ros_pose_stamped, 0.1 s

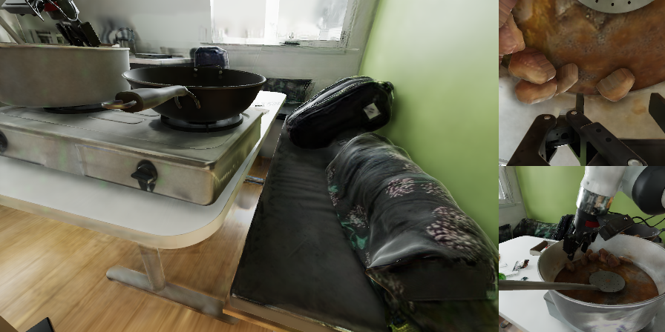R 558 386 241, 38 8 -92, -17 99 1, 68. Camera 259 -478 287, 71 50 -50, 60 -80 5
pose: {position: {x: 0.5582, y: 0.3863, z: 0.2408}, orientation: {x: -0.081, y: 0.977, z: 0.022, w: 0.194}}
gripper: {position: 0.0683}

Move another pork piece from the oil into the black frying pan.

pose: {position: {x: 0.5701, y: 0.3992, z: 0.2291}, orientation: {x: -0.079, y: 0.977, z: 0.025, w: 0.198}}
gripper: {position: 0.0680}
